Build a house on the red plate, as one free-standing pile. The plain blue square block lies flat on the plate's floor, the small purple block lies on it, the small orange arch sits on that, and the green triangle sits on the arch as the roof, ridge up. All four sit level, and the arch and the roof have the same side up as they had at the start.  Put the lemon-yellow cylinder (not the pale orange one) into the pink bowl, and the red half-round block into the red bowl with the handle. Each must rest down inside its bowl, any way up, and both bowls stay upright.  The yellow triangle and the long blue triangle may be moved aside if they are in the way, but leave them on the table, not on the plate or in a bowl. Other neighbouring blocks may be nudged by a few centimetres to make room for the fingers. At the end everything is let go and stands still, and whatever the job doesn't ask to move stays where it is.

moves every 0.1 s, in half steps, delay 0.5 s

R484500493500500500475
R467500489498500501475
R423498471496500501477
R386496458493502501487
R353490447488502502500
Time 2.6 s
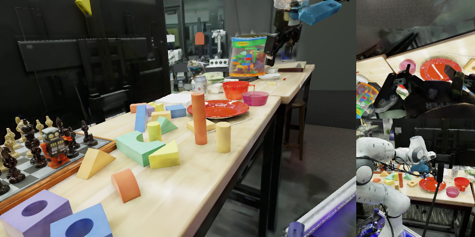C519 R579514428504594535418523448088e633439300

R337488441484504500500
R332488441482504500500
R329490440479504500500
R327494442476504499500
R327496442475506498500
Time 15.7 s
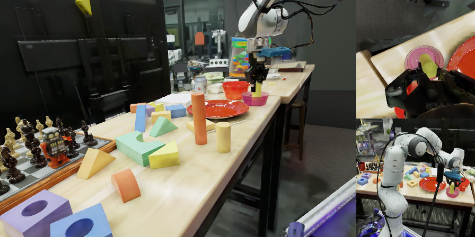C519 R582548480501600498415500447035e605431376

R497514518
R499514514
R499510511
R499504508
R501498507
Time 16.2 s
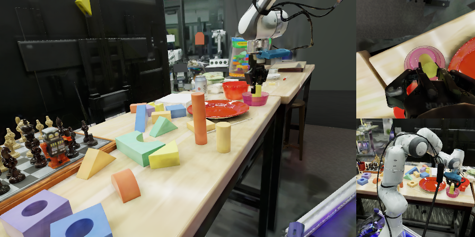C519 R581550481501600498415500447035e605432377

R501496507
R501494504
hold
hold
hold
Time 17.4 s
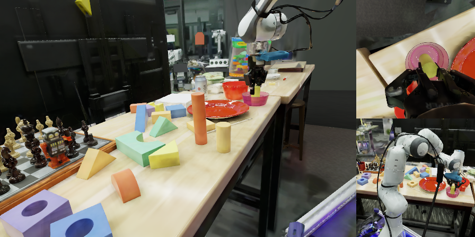C519 R581552483500600500415500447035e605433379

R500464497
R500422497
R500382494
R488348476
R476330460
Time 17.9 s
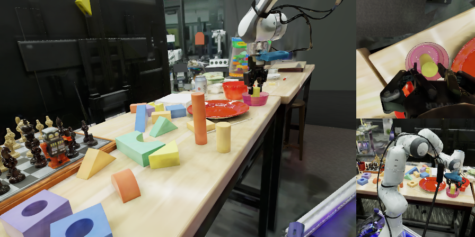C519 R581552483500600500415500447058e605433379

R447346422
R422366393
R400402367
R390428352
R388454340
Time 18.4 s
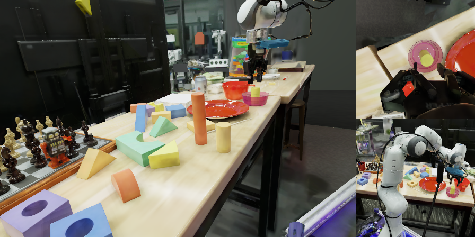C519 R581537484500600500415500447057e606430373

R390470336
R394482335
R397488335
R399494337
R400498338
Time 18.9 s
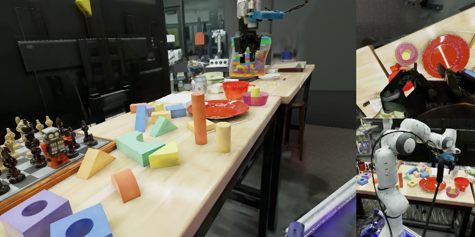C519 R564514467501600500417501445057e607425357

R400504341501506502500
R401508343
R401514346
R400518348501506502500
R399522353501506502500
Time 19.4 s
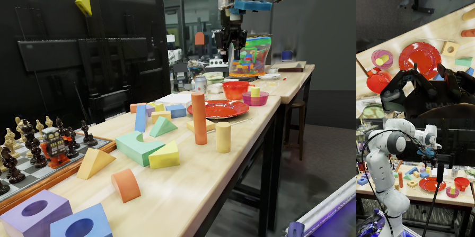C519 R541510440500600500417500444057e608424342

R397526357501506502500
R394532362503508503500
R389538366501508504500
R383546368501506504500
R379550369498506504500
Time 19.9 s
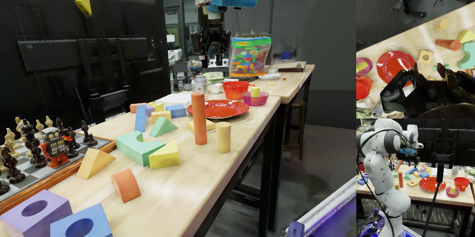C519 R519511411501600499417500444057e609424334

R374554370498506504500
R373556375500506503500
R372564377500506503500
R372570377500506503500
R375584380497506503500
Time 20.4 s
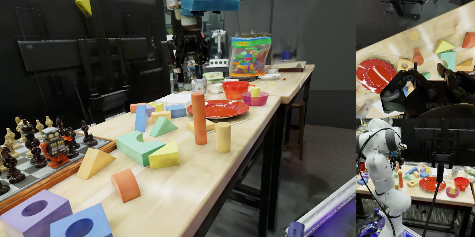C519 R502516386502600501418502443057e607425333

R376596382495506504500
R391608399494506502500
R404616411494506502500
R428604440494506502500
R448590463494506502500
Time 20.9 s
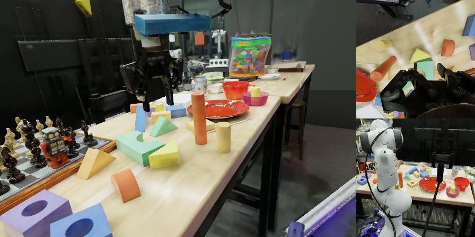C519 R480528359501600502417502444057e593427343

R465560483495506504500
R475534492498506504500
R482512494501504504500
R485500494502504506500
R488496495502504506500
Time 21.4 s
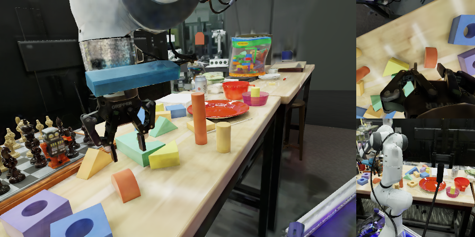C519 R466547342502600501417502444057e575435357

R490498495501504504500
R492498496501504504500
R492500496501504504500
R493500495501504504500
R497500497
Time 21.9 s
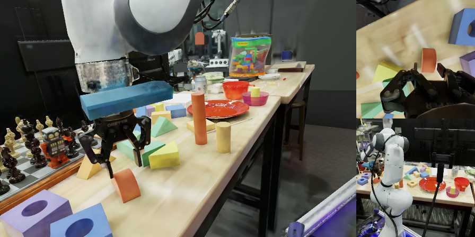C519 R463553341502600499417501444057e570438360

hold
hold
hold
R504500502
R504500502
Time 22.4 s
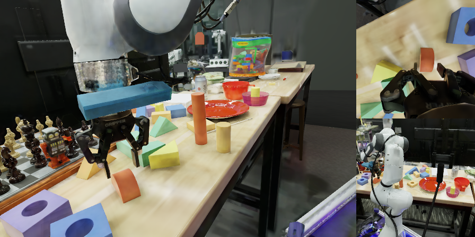C519 R462553341500600499416500445057e570438360

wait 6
R500506500
R499516498
R497522497
R496526495
R493526495
R492526494
R492528494
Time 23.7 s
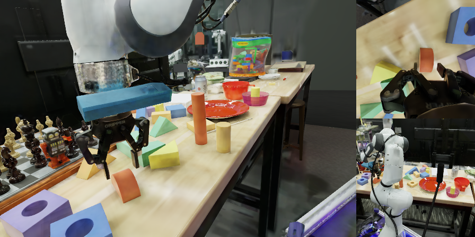C519 R462553341500600500416500445057e569438360

R494528492
R494524492
R492518491
R492514491
R492512491
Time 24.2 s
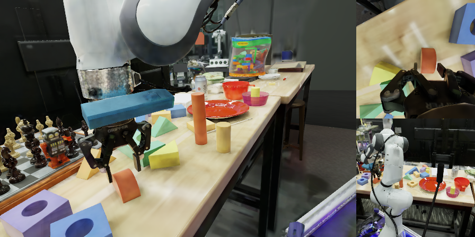C519 R462556341499600501416500445057e569439360

R494510492499502498460
R494510492499502498460
R494510492499500498460
R493506495497500500460
R493502498497500500465
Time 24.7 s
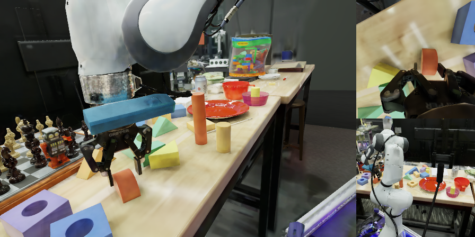C519 R463558341500600501416500445057e568439360

R494502500497500500465
R496502498499500498465
hold
hold
hold
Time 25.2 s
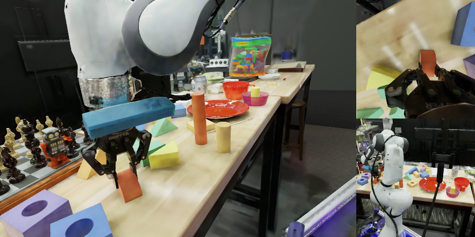C519 R463559341500600501416500446035e567440360

R504502499
R504500499
R504500499
R504500499
R504500499
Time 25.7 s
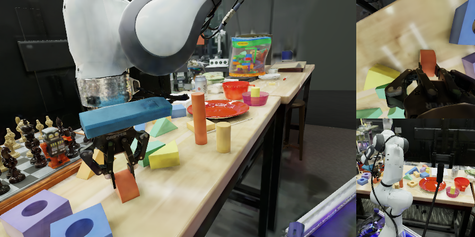C519 R461559340500600500416500446035e567441361

R504500499
R506500500
R504500502
R504500502
R504500502
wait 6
R503484503
R501468502
R501428502
R499388498
R505346512
R514322525501500507490
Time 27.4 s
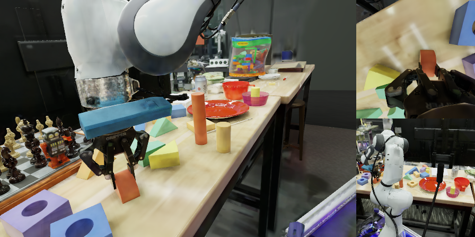C519 R462559340500600500416500446035e567440360

R537330563502500506490
R558348593502500506490
R575378620
R587404636502500506490
R596428644504500505490
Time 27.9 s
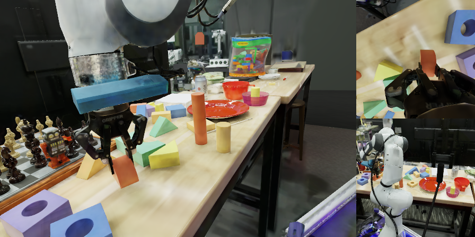C519 R462548341503600499416502446035e571437358

R601442647505500506490
R603450646507500505490
R603456646507500505490
R603462646505500503490
R602466645504500505490
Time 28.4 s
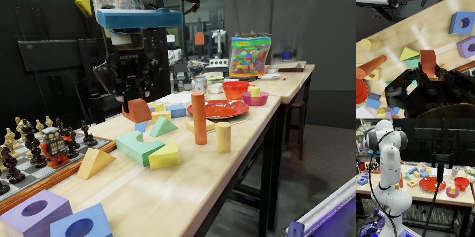C519 R471523359502600498416501446035e586429351

R599472644504500505490
R597476643504500505490
R595480643504500505490
R595484643
R593488644
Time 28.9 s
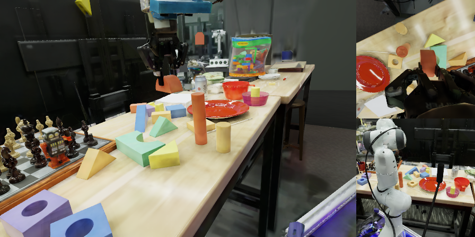C519 R489516388502600499416501445035e597426345

R593490647
R590492649
R585496653
R580500660
R577504665
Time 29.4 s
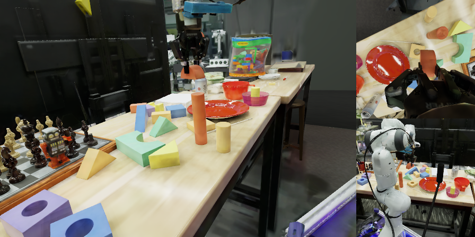C519 R507514417501600498416500446035e601425347

R574508668
R572510672
R571512673
R572516675
R573520676
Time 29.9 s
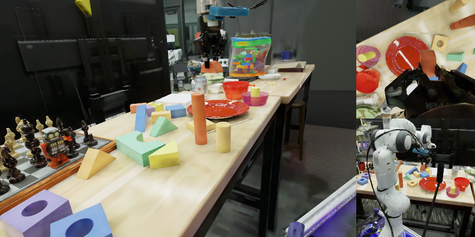C519 R527514443501600498416499446035e602425353

R575524675
R575530675
R574536674
R573546669
R572554665
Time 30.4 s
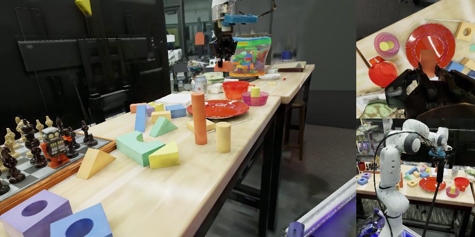C519 R544517471500600498416499446035e600429368

R556562641
R543568618
R523558583
R508544556
R501520538
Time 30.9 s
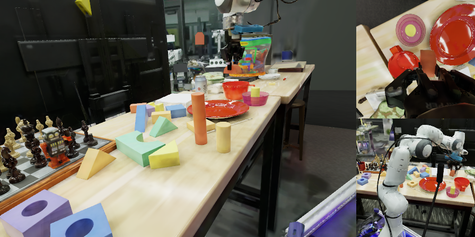C519 R560525498500600499416499446035e600438387

R499502530507500499490
R499492527508500501490
R499490527508500501490
R499492524507500499490
R501492523507500499490
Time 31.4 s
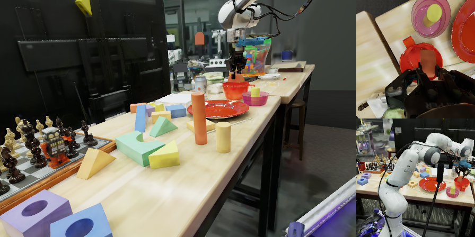C519 R567537512500600497416498446035e599449400

R500496521506500500490
R499500517
R498502513
R498502507
hold
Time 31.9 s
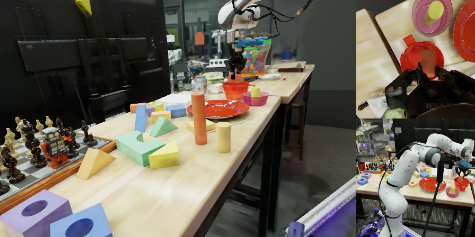C519 R567537514500600497416499446035e599450401

hold
hold
hold
hold
R503518500
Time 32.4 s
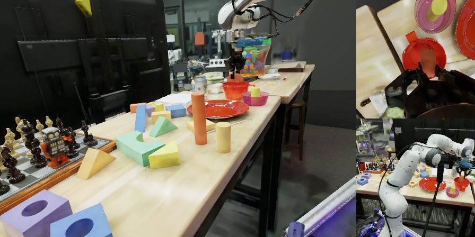C519 R567537516500600500416500446035e599451402

R504536502
R506562500
R504576499
R503576495
R504558492
R504544492
R505534490
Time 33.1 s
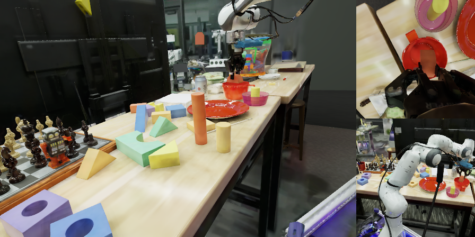C519 R567539517500600500416500446035e599452403

R505530490
R505528490
R505526490
R505520490
R505520490
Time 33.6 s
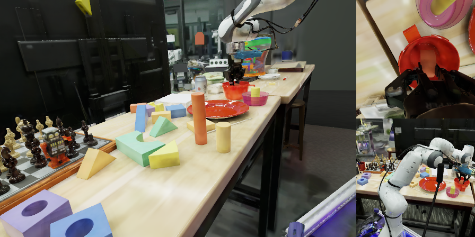C519 R567551517499600500416499446035e599455405

R506520492
R506522492
R506518492
R505512490
R505508490
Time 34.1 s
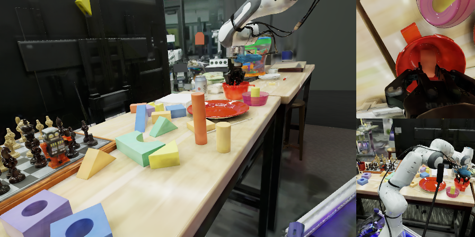C519 R567555517499600500416499446035e599456406

R505506490
R505504490
R505504490
R504504492
R505500493
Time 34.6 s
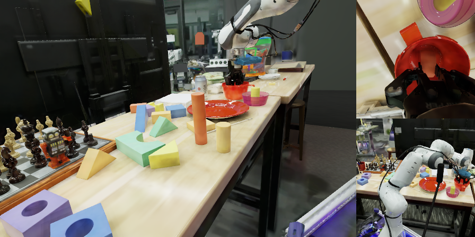C519 R567557517499600500416499446035e599457407

R503498495
R505494496
R505494496
R505494496
R502496496
R500496497
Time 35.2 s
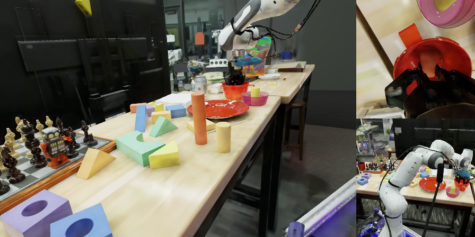C519 R567559517499600500416499446035e599457407

hold
hold
hold
hold
hold
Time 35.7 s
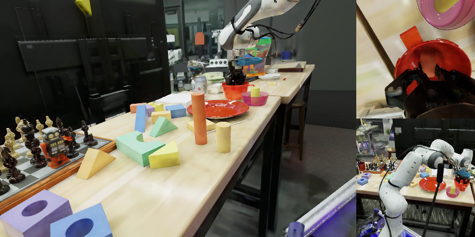C519 R568558516500600500416500446035e599456406

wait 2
R498502501500500500514
R498500501500500500511
R498500501500500500511
R498500501500500500505
R498484501
R498468501
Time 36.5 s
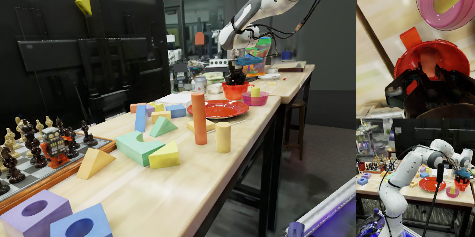C519 R568558516500600500416500446035e599456406

R496428498500496500500
R492394494500494500500
R464370470497476500500
R438362448496460498500
R400390422494446500540
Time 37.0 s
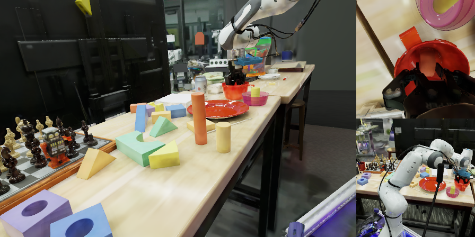C519 R567558516500600500416500446046e599456406

R377422405496440498540
R367466393495434497539
R367496387495432497531
R372520386495428497522
R376530390497426497514
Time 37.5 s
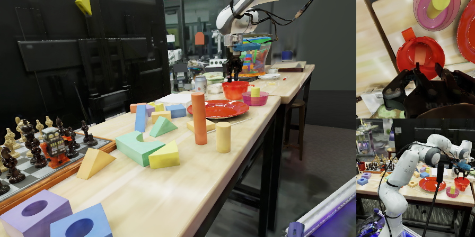C519 R561539514499600502422501437048e598449400

R378538399499426498505
R376542403500426500500
R376548406500430500500
R375554412501432502500
R375562417501438502500
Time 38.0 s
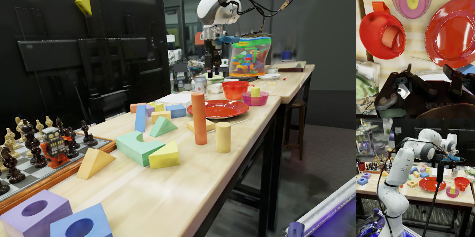C519 R533533495499600500453500412086e592444392

R376570424501442502500
R391570440501454502500
R406566454500462503500
R432552476500474503500
R455540493498482504500
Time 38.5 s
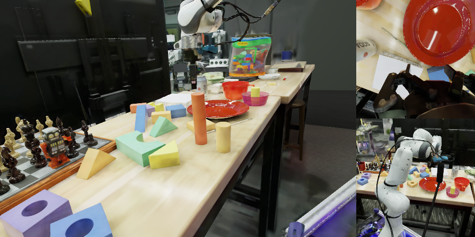C519 R508541474501600500494500400088e586444389

R472526508498488504500
R482520516498492504500
R484512519500494503500
R484506519
R484502519
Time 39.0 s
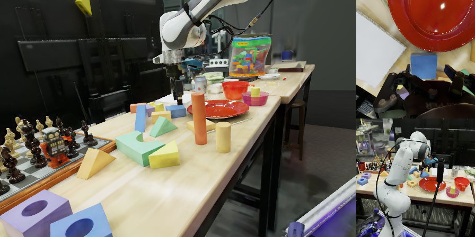C519 R491553460502600500519500402088e579448389

R484502519
R484502519
R485502516
R486502514
R489502509
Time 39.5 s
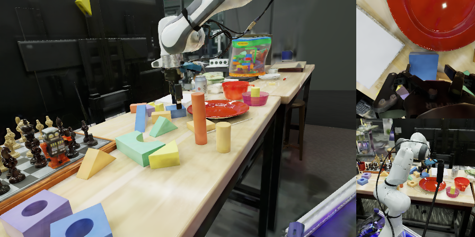C519 R490556460502600500521500402088e578449390

R494502505
hold
R504498499
R506498498
R505496496
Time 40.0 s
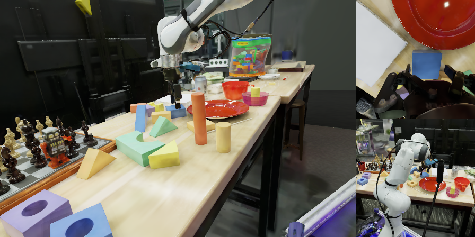C519 R488556461501600501522500403088e577450391

R505498496
R505498496
R505498496
R505498496
R505498496
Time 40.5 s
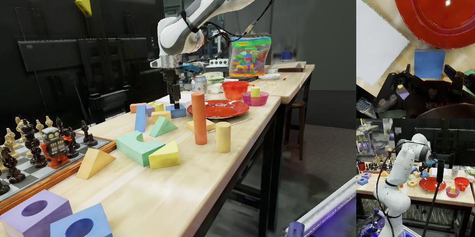C519 R488556462500600500523500403088e577451392

R505498496
R505498496
R505498496
R503498497
R503496497
R503496497
R503496497
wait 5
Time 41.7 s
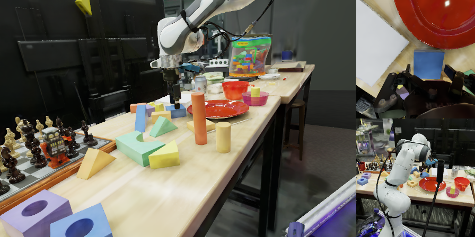C519 R488556462500600500523500403088e577451392

hold
hold
hold
hold
R497510503
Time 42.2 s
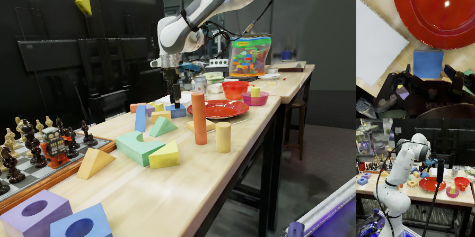C519 R488556462500600500523500403088e577451392

R496518501
R494526502
R492530506
R489532509
R486530514
R485530516
R485532516504502505500
R483528514504502505500
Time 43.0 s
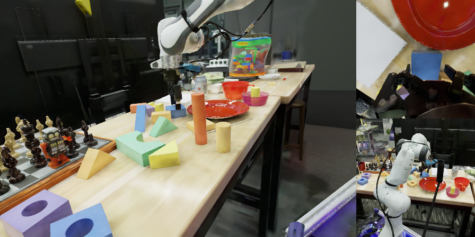C519 R489557461501600499523499403088e577451392

R485522513504502505500
R485518513
R486516512
R486514512503502503460
R488514510503502503460
